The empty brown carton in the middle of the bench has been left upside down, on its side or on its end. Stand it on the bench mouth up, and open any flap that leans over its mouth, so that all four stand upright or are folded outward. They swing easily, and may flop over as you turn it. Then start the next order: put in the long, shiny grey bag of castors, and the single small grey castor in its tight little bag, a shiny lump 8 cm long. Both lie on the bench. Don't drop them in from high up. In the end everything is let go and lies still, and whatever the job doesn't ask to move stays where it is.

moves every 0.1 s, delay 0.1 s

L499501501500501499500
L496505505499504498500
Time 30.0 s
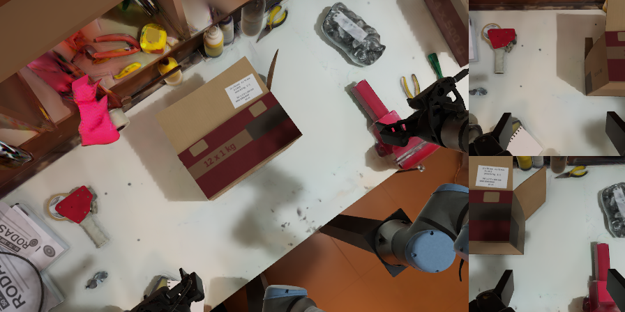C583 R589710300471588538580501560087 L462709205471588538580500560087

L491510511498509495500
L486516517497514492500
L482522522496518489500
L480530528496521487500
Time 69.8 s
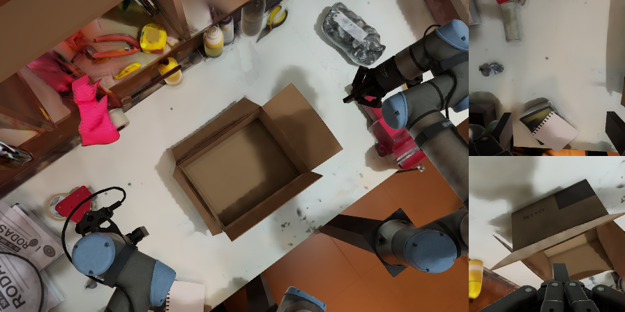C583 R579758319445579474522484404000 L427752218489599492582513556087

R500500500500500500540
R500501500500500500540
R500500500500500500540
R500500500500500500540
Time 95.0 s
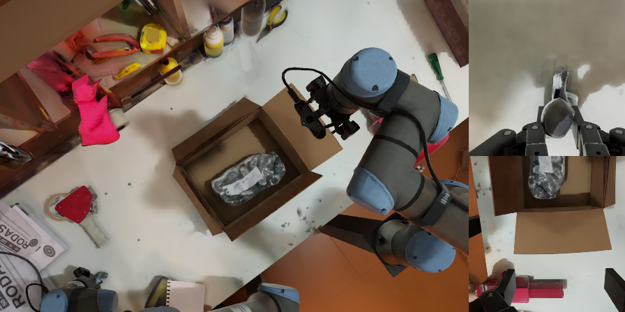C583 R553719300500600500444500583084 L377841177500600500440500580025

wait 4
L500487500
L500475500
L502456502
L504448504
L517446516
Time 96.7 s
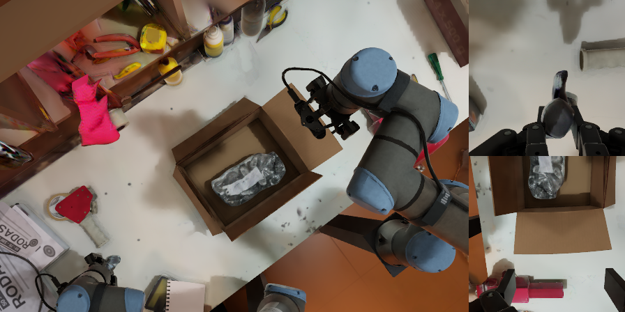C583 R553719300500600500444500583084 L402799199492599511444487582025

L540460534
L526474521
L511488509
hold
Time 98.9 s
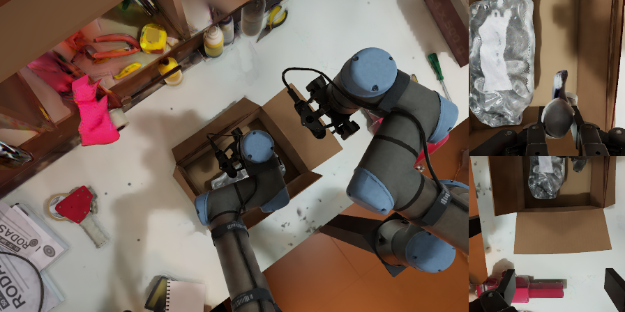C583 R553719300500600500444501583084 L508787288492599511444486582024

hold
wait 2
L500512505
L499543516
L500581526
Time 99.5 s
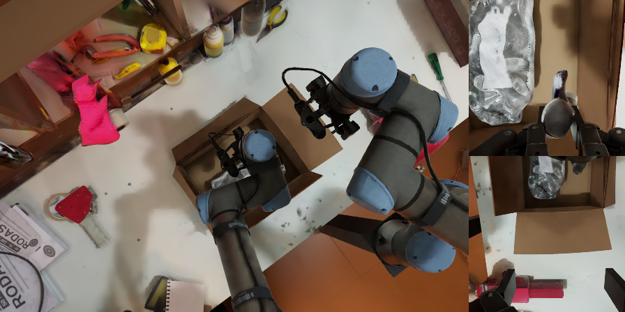C583 R553719300500600500444501583084 L508790290492599511444486582024

L503606528
L505605521
L505577511
L503536504
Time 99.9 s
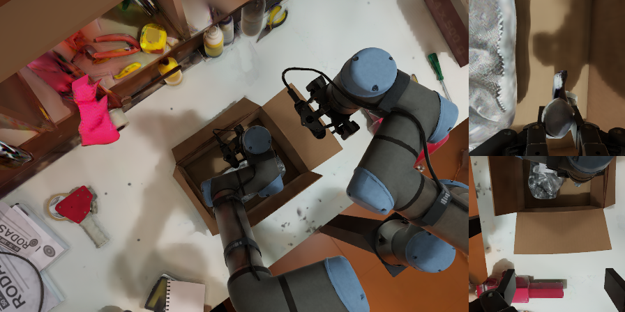C583 R553719300500600500444501583084 L509825298492599511444487582024

L501508501
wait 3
L500504501
L500508501
L500510501
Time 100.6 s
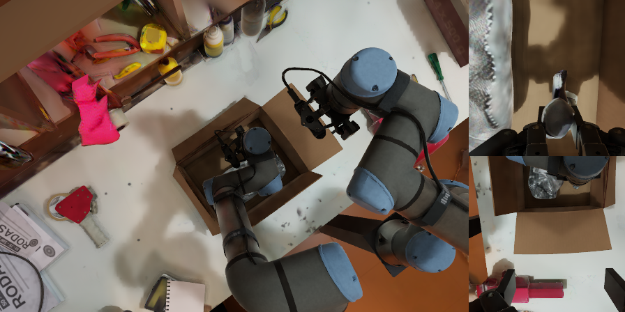C583 R553719300500600500444501583084 L510831299492599511444487582024

L500509500
L500506500500500500521
L500503500500500500521
L500501500500500500521
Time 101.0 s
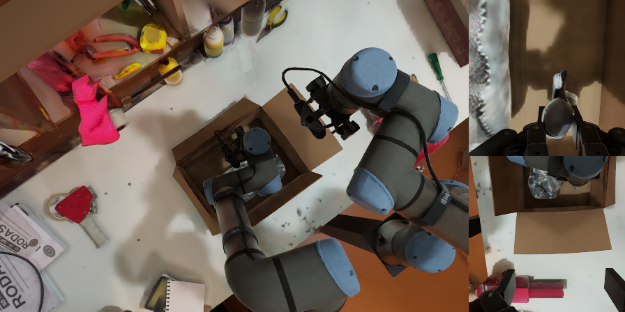C583 R553719300500600500444501583084 L510833299492599511444486582027

L500501499500500500515
hold
hold
hold
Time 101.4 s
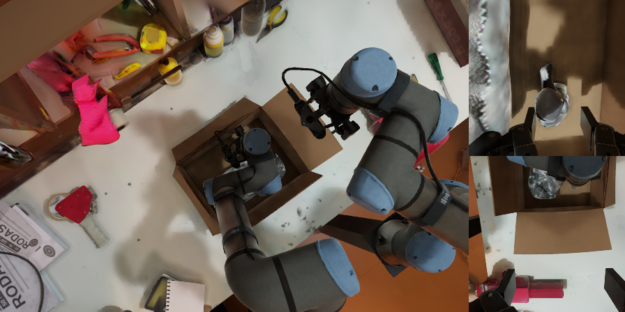C583 R553719300500600500444501583084 L510834299492599511444486582045

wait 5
L500489500
L500477500
L500456497
L499445495
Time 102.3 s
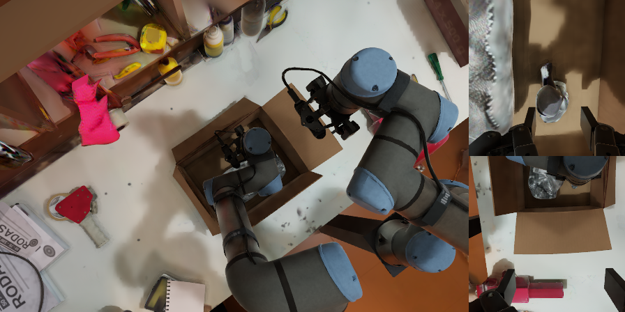C583 R553719300500600500444501583084 L510829298492599511444487582045

L498437493
L498438492
L499437492501500500520
L499436492501500500520
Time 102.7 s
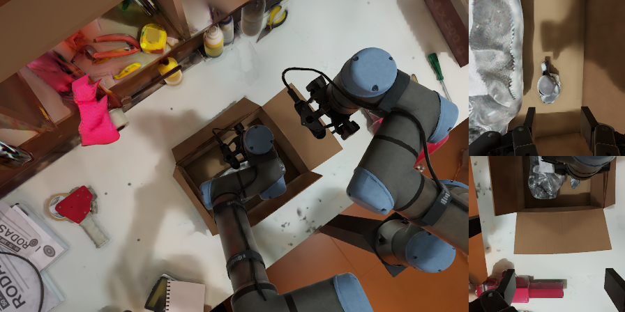C583 R553719300500600500444501583084 L509808295492599511444487582045

L499436492501500500527
L498436492500500500514
L499436492500500500514
L499436492500500500507
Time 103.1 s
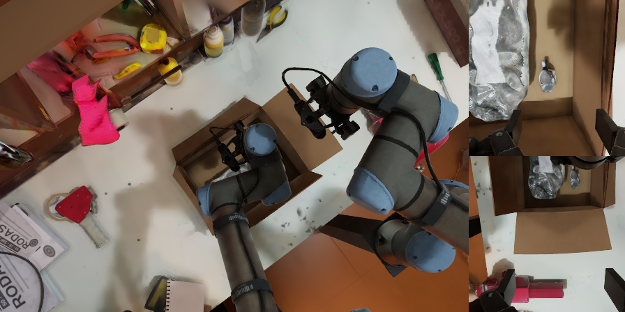C583 R553719300500600500444501583084 L509786292492599511444487582072

L497437490501500500513
L495438489501500500508
L487445483501500500508
L480450477
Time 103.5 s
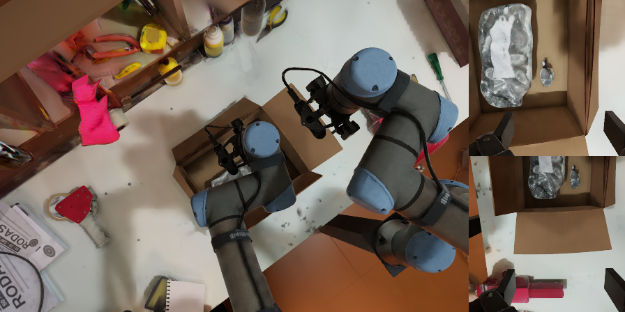C583 R553719300500600500444501583084 L507764288492599511444486582085

L470458470
L467459467
L464462465
L464462464
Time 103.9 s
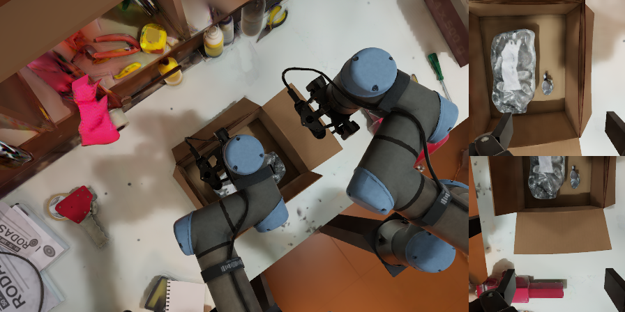C583 R553719300500600500444501583084 L497748278492599511444486582086

L464462465
L464462465
L478475478
L491489491
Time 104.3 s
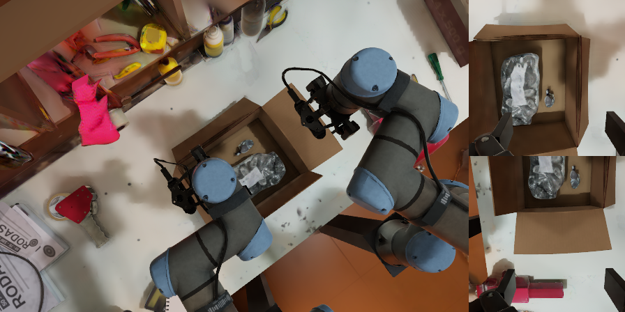C583 R553719300500600500444501583084 L484736265492599511444486582086

L501498501
hold
hold
hold
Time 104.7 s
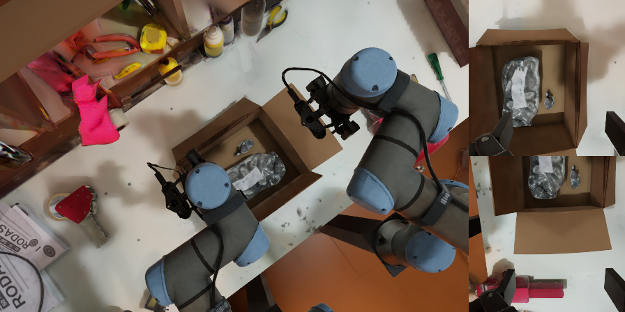C583 R553719300500600500444501583084 L483734264492599512444486582086

hold
hold
hold
hold
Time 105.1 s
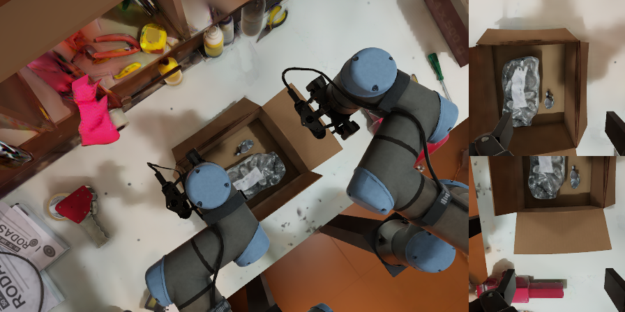C583 R553719300500600500444501583084 L483734264492599512444486582086

hold
hold
hold
hold
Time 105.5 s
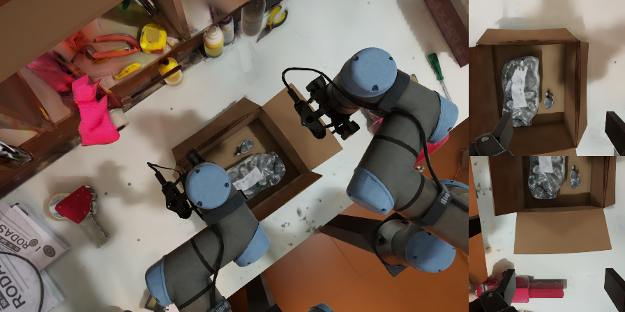C583 R553719300500600500444501583084 L483734264492599512444486582086

done
